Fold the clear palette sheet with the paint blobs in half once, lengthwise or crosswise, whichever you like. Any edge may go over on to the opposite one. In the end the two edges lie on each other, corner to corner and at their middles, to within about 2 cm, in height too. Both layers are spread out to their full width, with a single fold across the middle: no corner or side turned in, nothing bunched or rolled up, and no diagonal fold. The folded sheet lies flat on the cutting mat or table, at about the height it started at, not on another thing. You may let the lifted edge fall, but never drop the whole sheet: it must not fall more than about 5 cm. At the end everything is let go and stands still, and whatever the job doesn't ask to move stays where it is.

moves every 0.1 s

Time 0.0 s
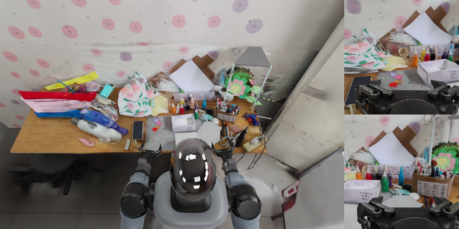C555 R572797408489525596599496512103e584777245 L466801407517529594598500482104e448777245

L496506508498505502460
L492512515496509503460
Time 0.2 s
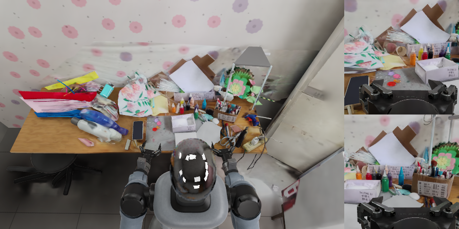C555 R572797408489525596599496512103e584777245 L466801408520530593598500479094e446778247

L486516523494513505460e448508537
L487520525492515506460e441505545
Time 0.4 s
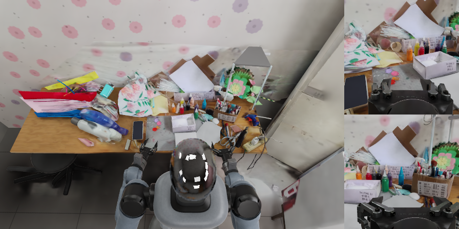C555 R572797408489525596599496512103e584777245 L464805413530536588594502467057e433780256

L485520527493515507464
L487520526493515506476
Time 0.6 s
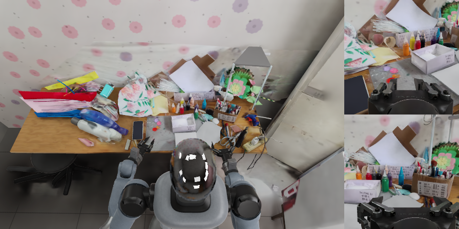C555 R572797408489525596599496512103e584777245 L462808417536541584591504459036e425780263

L488521525492516506490
L489521524492516506500
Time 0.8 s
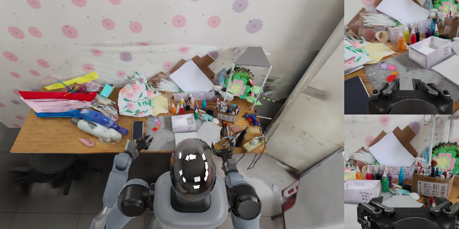C555 R572797408489525596599496512103e584777245 L460813423546548575583505445027e414779277

L490521523492515506500
L491520522492515506500
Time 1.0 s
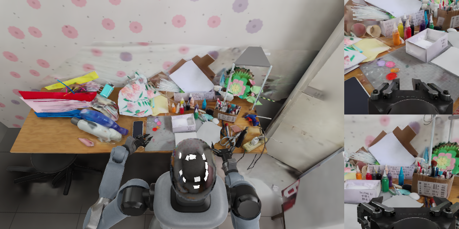C555 R572797408489525596599496512103e584777245 L459816427552554566576505435027e407776287

L493519522492515506500e471481557
L493518521492514506500e478481554
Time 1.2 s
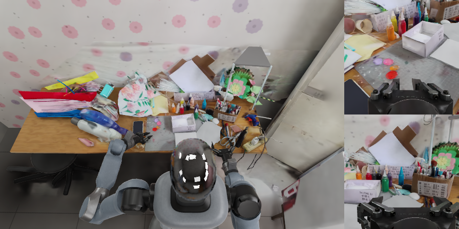C555 R572797408489525596599496512103e584777245 L459820431557560556568504427027e402773298

L494512514495509504500
L495509512496507503500
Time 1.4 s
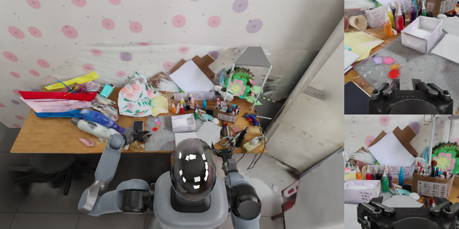C555 R572797408489525596599496512103e584777245 L458822433559563551563503422027e400771306

L498511509496508503500
L497508511497507503500
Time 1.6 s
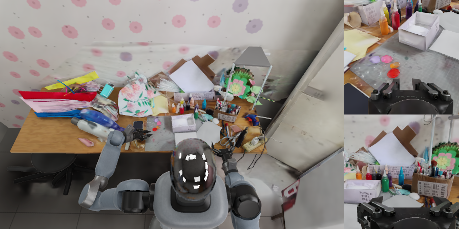C555 R572797408489525596599496512103e584777245 L458824435560565545558503419027e400770311

L497508508497506503500
L498504506498503502500
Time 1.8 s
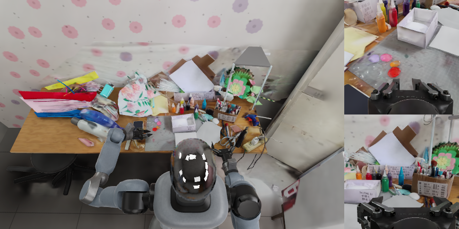C555 R572797408489525596599496512103e584777245 L458825437561567542555502417027e400769315

L499503506498503501500
L501506504497505501500
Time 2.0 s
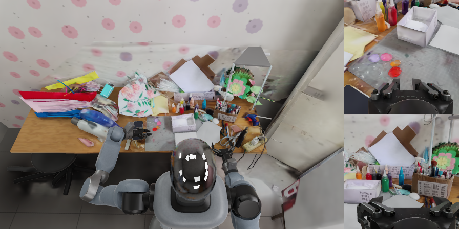C555 R572797408489525596599496512103e584777245 L458826437561569539553501415027e400768318

L500506506497505502500
L500506507498505502500
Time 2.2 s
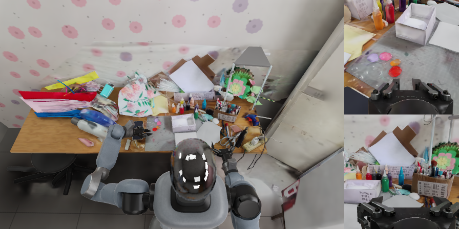C555 R572797408489525596599496512103e584777245 L458827438562570535549500413027e401768321

L500503505499503501500
L499502503
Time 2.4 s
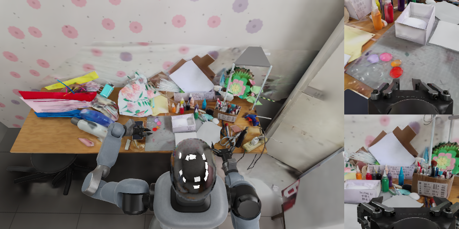C555 R572797408489525596599496512103e584777245 L458827439562571534548500412027e401767323

hold
hold
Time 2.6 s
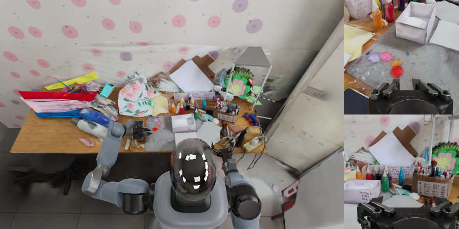C555 R572797408489525596599496512103e584777245 L458827439562571534548500412027e401767324

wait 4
L510501505
L518501509
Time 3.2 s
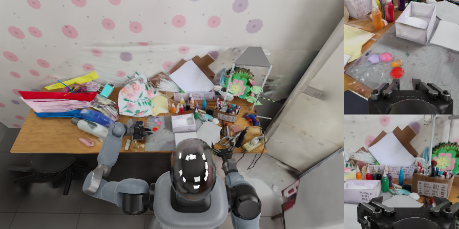C555 R572797408489525596599496512103e584777245 L460828440562571534548500412027e402768325

L516500508
L510503507
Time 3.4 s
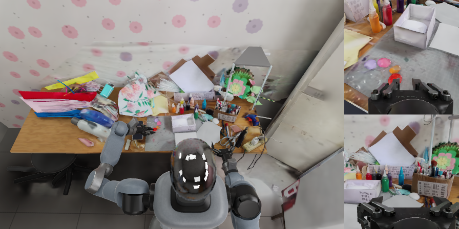C555 R572797408489525596599496512103e584777245 L463828442562571534548500412027e404769327

L508505507
L510505506
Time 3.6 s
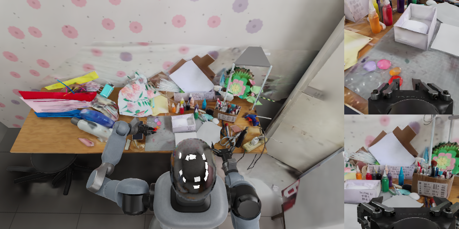C555 R572797408489525596599496512103e584777245 L466829443562571534548500412027e405770328

L507504506500501500500
L504502504
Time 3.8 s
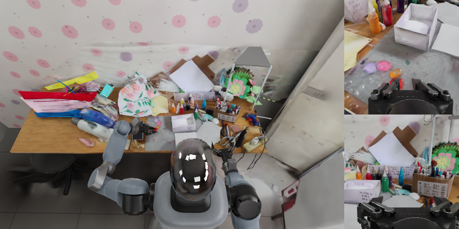C555 R572797408489525596599496512103e584777245 L467830444562571533547500412027e406770329

L503503502
L503505502
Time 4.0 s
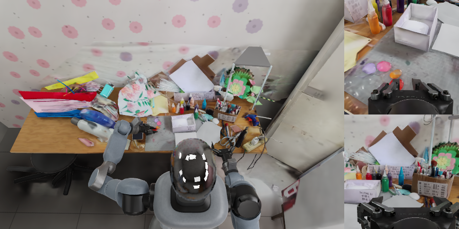C555 R572797408489525596599496512103e584777245 L467830444562571533547500412027e407770330

L504506503
L502504502
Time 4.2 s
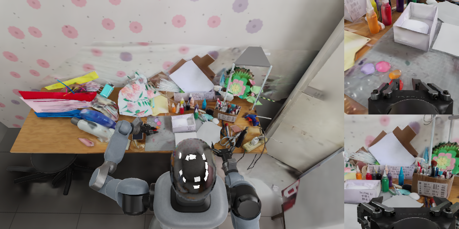C555 R572797408489525596599496512103e584777245 L468831445563571533547500412027e408771330

L502502502
L502503502
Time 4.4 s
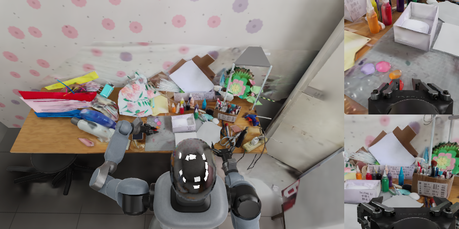C555 R572797408489525596599496512103e584777245 L469832445563571533547500412026e408771331

L502502501500500500474
L500502500500499500474
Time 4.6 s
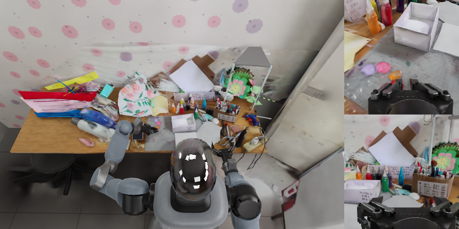C555 R572797408489525596599496512103e584777245 L469832445563571533547500412013e408771331

L500502500500499500484
L500501500500500500492
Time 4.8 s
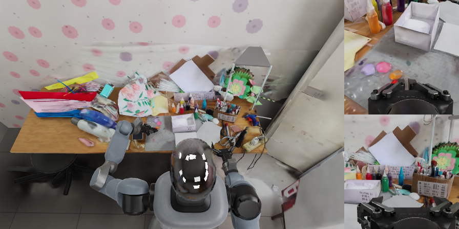C555 R572797408489525596599496512103e584777245 L469832445562571533547500412009e408771331

L500500500500500500492
L500500500500500500492
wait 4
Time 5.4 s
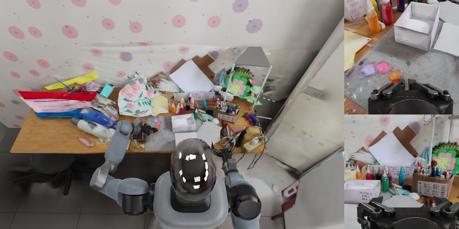C555 R572797408489525596599496512103e584777245 L469832445562571533547500412009e408771331

L502493497501500498492
L503485495502499496492
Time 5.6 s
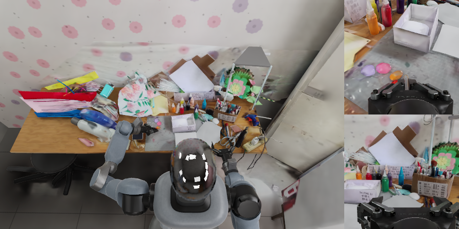C555 R572797408489525596599496512103e584777245 L470831445564569534548499412009e408771329

L503477495504497493492
L503473495505495491492
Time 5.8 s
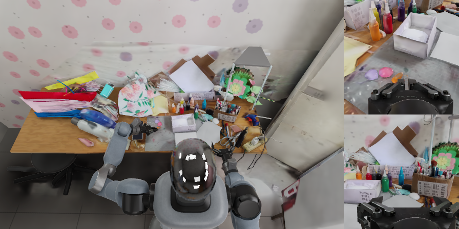C555 R572797408489525596599496512103e584777245 L470826444566564538550499414009e407772326

L501474497502493491492
L498474501499493492492
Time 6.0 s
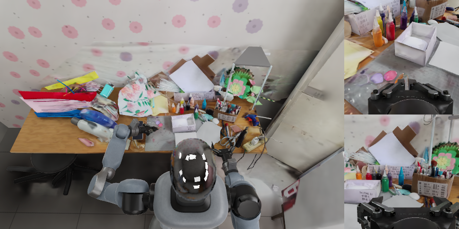C555 R572797408489525596599496512103e584777245 L470821443568560542554496416009e406773322

L494475507495494492492
L490479511491494491492
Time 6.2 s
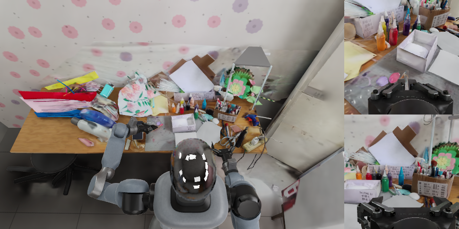C555 R572797408489525596599496512103e584777245 L470816445570558541557488419009e407773323

L486485516489495490492
L485490518488496490492
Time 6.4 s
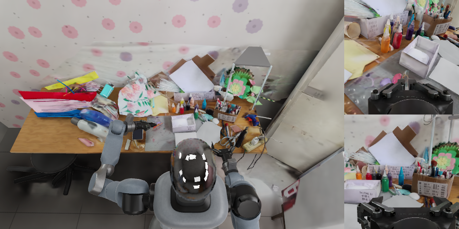C555 R572797408489525596599496512103e584777245 L467813448573556539558478422009e407772328

L484498520486497490492
L484502521486497490492e504482537
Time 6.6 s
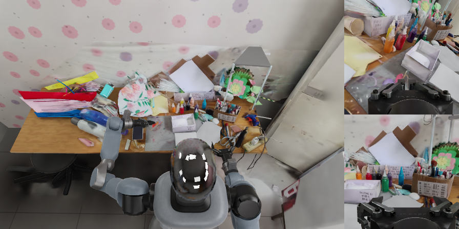C555 R572797408489525596599496512103e584777245 L465812451577554534557466425009e408769334

L481507521488497492492e504481535
L479511520490497495492
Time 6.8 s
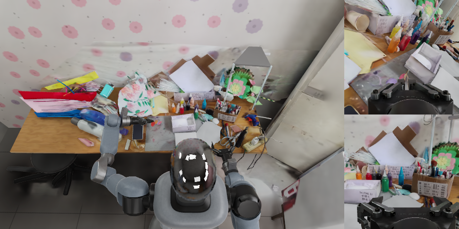C555 R572797408489525596599496512103e584777245 L462814455579552531556457429009e410765341

L482511520493497497492
L486510517496497499492
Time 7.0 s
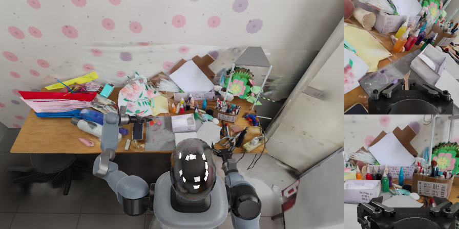C555 R572797408489525596599496512103e584777245 L459815458580552530556454431009e411763346

L488508513498498500492
L490507509e500488512
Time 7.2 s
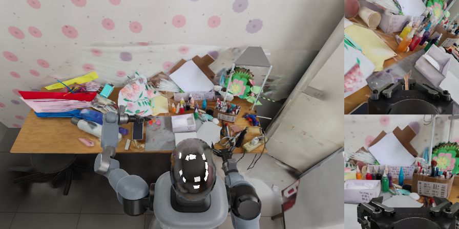C555 R572797408489525596599496512103e584777245 L457817461579552531557453433009e413761350

L493505507499499500492e499489510
L491507505
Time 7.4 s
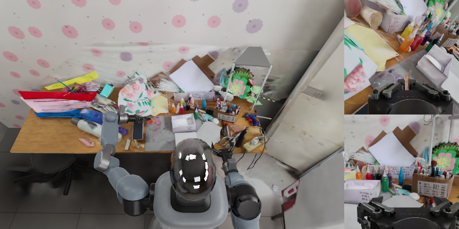C555 R572797408489525596599496512103e584777245 L456818462579553531558453433009e413759352

L492504506
L495504506500499501492
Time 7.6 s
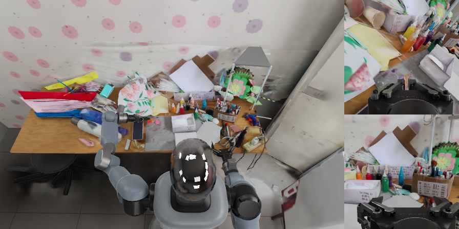C555 R572797408489525596599496512103e584777245 L455819464579553531558453434009e414758354

L495504505
L496503504
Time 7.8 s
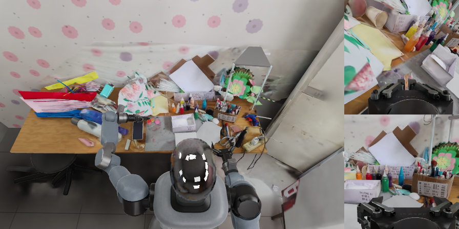C555 R572797408489525596599496512103e584777245 L454820464578554532559453434009e415758355

L498502503
hold
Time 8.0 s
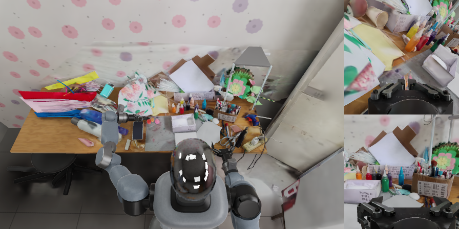C555 R572797408489525596599496512103e584777245 L454820465578554532559453434009e415757355

hold
hold
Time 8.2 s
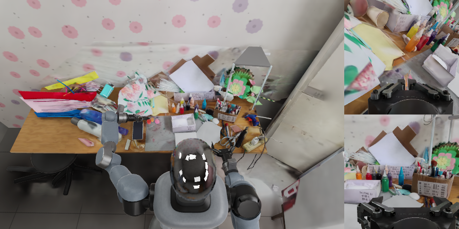C555 R572797408489525596599496512103e584777245 L453821465578554532559453434009e415757356

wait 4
L499502501499500500514
L498503503499500500507
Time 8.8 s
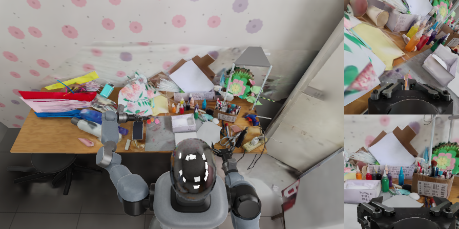C555 R572797408489525596599496512103e584777245 L453821465578554531559453434013e416757357

L495504505502499502510
L493504505505499504500
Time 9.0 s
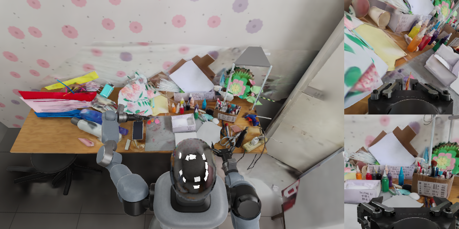C555 R572797408489525596599496512103e584777245 L452822466577555533560455434018e416757357

L489496498508500506509
L486488493510500508507
